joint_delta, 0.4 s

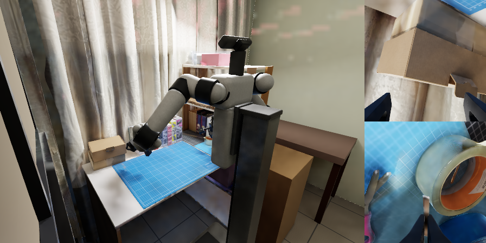R joints 16 56 -21 -133 -53 73 -53, 348 -329 96, 28 -32 -90, 74 -52 42, 3. L joints -6 57 -36 -113 -105 8 -48, 516 260 160, 79 24 -57, -42 88 -21, 61. Camera -440 664 679, 71 -62 -34, -66 -76 0

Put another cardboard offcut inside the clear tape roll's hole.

R499362583566512529559497 L500500500500500500500499
